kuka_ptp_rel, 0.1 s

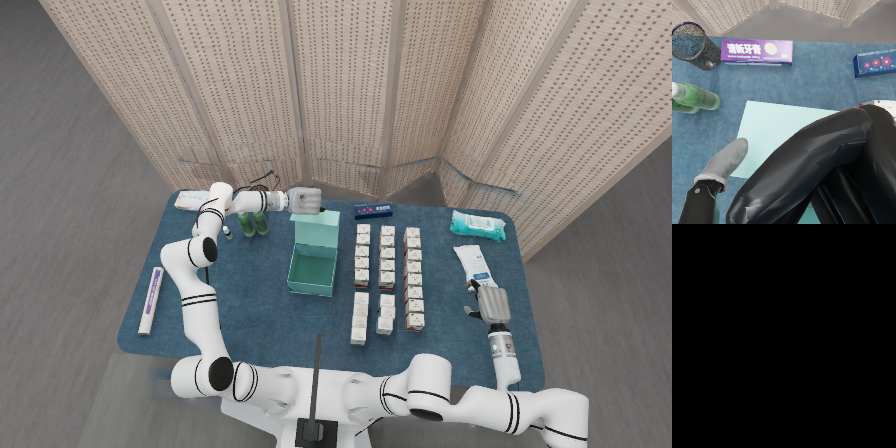R joints -12 -58 21 -95 78 -74 190, 301 -421 262, 36 58 -73, 90 0 44, 51, tips -22 92 128, -32 139 135, -30 88 80, -45 93 66, -61 88 57. L joints -85 -67 16 -42 124 63 -20, 557 98 326, 42 6 -91, 6 -100 -4, 59, tips -4 82 135, 11 136 145, 18 90 83, 33 90 74, 51 91 69. Camera -86 -44 1317, 50 4 -86, 7 -100 0

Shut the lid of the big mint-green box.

R: GRIP(58.0)
L: PTP_REL {A1 0.44, A2 -0.76, A3 -0.17, A4 0.11, A5 -0.40, A6 -0.22, A7 1.03}
L: GRIP(58.9)
